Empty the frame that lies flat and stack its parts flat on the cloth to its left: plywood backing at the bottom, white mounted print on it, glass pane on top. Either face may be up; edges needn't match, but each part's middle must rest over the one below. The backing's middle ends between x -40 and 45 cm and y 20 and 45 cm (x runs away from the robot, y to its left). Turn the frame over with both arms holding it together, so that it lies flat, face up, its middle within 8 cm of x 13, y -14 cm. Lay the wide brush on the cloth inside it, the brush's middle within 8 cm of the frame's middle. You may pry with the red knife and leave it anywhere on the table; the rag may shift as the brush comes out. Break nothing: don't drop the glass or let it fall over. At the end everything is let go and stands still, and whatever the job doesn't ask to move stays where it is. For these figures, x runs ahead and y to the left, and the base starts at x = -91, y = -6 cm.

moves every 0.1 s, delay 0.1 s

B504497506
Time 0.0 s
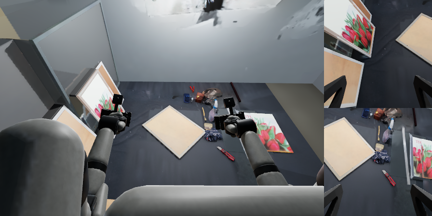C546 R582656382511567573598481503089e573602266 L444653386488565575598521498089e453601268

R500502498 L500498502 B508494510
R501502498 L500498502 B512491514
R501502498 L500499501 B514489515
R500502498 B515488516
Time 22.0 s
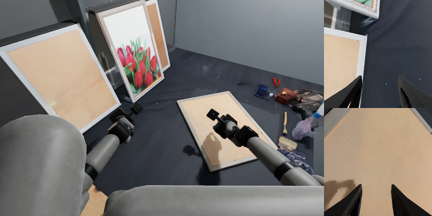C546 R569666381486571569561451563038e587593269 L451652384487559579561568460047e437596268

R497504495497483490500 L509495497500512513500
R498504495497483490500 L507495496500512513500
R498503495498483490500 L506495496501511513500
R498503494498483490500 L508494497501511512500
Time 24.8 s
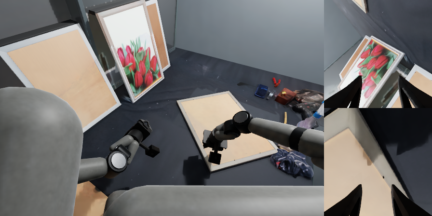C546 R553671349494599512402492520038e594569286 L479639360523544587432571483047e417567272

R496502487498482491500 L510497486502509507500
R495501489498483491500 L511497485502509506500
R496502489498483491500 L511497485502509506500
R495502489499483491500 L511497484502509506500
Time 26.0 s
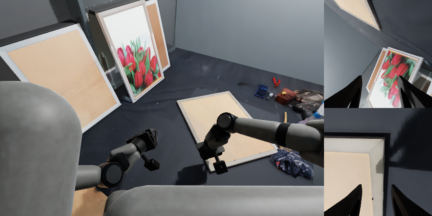C546 R551673340513599507404514477038e589568290 L487636349537543582420560505047e415562272

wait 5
R501504499
R501507499
R502510498
R502509497
R502510496
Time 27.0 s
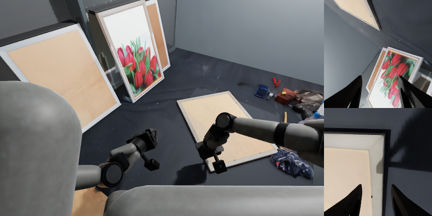C546 R551673340514599509404515476038e589568290 L487636349537543582420560505047e415562272

R502511498
R502512497
R501509497
R500509499
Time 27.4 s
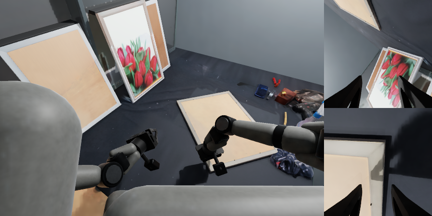C546 R551676339514599508404515475038e588569290 L487636349537543582420560504047e415562272

R501510500
R501511499
R501509499
R500507500
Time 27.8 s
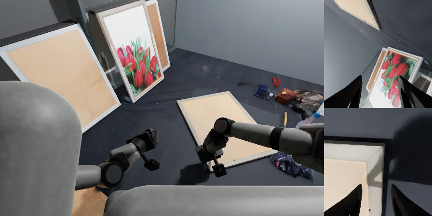C546 R551679339514599508404515475038e587571290 L487636349537543582420560504047e415562272

R500506501
R501506500
R502507500
R502507500
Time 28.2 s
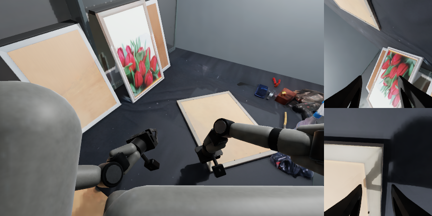C546 R551680339514599508404515475038e586571290 L487636349537543582420560504047e415562272

R501507500
R500506500
R500506500
R501507499
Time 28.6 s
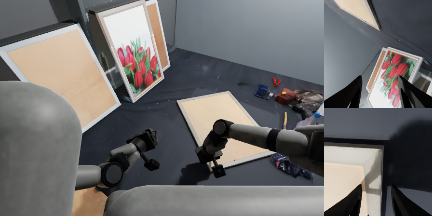C546 R551681339514599508404515475038e585572290 L487636349537543582420560504047e415562272

R501507500
R500500500500500500500
hold
hold
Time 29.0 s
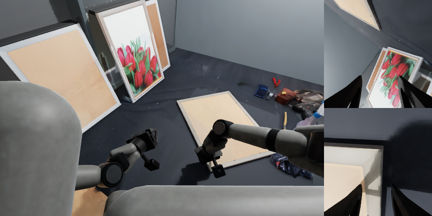C546 R551681339514599508404515475038e585572290 L487636349537543582420560504047e415562272

R501502499
R501503499
R500504500
R501504500500500500462
R501503500500500500463
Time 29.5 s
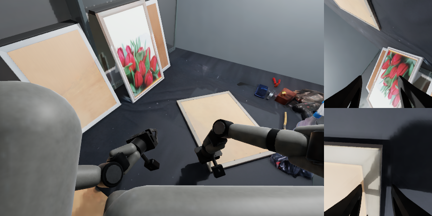C546 R551681340514599508404516475030e585572290 L487636349537543582420560504047e415562272

R499502499499501501478
R498502499499501501481
R498503498499500501481
R498503498500500501481
R498503498
R498502499
R499503499
R499503499
R498502499
R498502499
R499502499
R499503499
R499503499
R498502499
R498502499
R499502499
R499498499499501503490
R500494499499502504490
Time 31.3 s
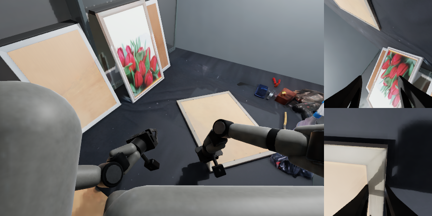C546 R552681340515599508405516475020e585572290 L487636349537543582420560504047e415562272

R493488502499504507490
R489484506499505507490
R479488516500509505490
R472492524501513502490
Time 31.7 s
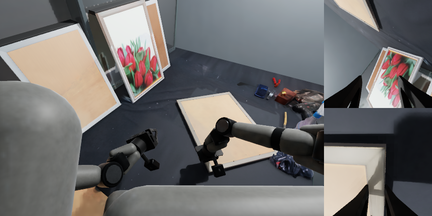C546 R549678339508600505402509480020e586571290 L487636349537543582420560504047e415562272

R476496520501510501490
R476498515501509500490
R475500512500509500490
R474499512500509500490
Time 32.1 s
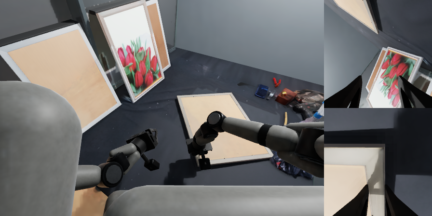C546 R539677345508600504401508493021e580574293 L487636349537543582420560504047e415562272

R482498509501506501490
R485498505501505501490
R486499502500505500490
R486499502500506500490
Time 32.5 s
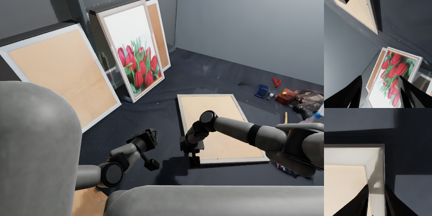C546 R532677347509600504400509501021e576576294 L487636349537543582420560504047e415562272

R487498504500505501490
R490498504500504501490
R491498504501503501490
R491499503501503500490
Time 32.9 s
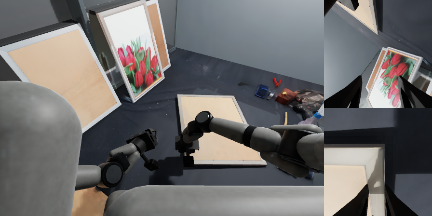C546 R527677347508600504400508506021e574577294 L487636349537543582420560504047e415562272

R492499502500504500490
R491498502500504501490
R494499503
R497499503
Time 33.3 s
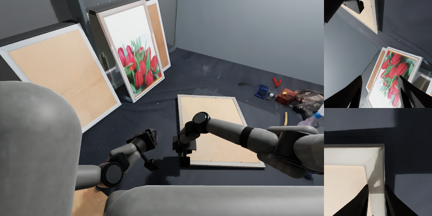C546 R524677346509600503401508509021e572578294 L487636349537543582420560504047e415562272

R498498503
R498498503
R498498503
R498498503
R499499503
R499499503
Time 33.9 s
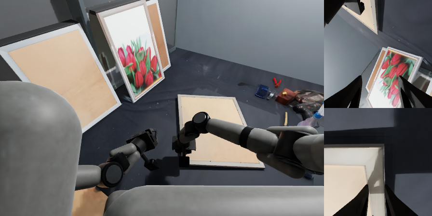C546 R524677347508600503401508509021e572578294 L487636349537543582420560504047e415562272

R500500502
hold
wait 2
R501495501500499501490 L503487500
R501491501500498503490 L507472499
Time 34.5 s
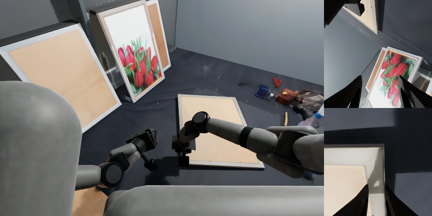C546 R524676347508600503401508510021e573578294 L487636349537543582420560504047e415561272

R500491501501498503490 L506474500
R504481501501496505490 L498468499
R505468500501495509490 L494457495
R510455501501495513490 L493445494
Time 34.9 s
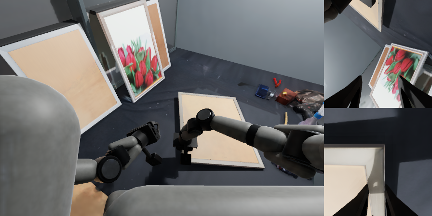C546 R524670347501600504400501509021e578575293 L489622347537543582420560504047e412552270

R517451500501496514490 L491446494
R521448499501497516490 L496455488
R525447500501498516490 L499461487
R524455500501499513490 L505473488
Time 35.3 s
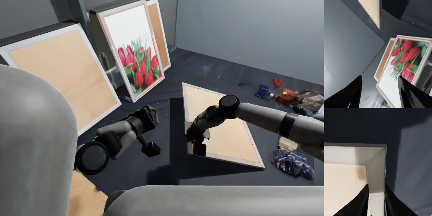C546 R529650347478597505403478506020e593565289 L488600344537542582420560505047e409536264

R523464500501499511490 L508482490
R523469500501499510490 L511487489e505487501
R516479500501499506490 L508491492e505487504
R518480501501500506490 L512489498
